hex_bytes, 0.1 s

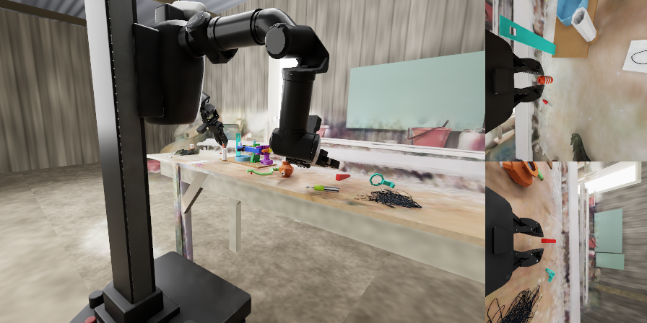R 340 183 918, 69 33 64, 68 -1 -73, 30. L -121 181 1583, 32 86 40, -78 -1 62, 25. Camera 258, 0 18 98, 100 0 0

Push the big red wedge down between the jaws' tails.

7D17FB88A800800800AD5800800800800800800E76
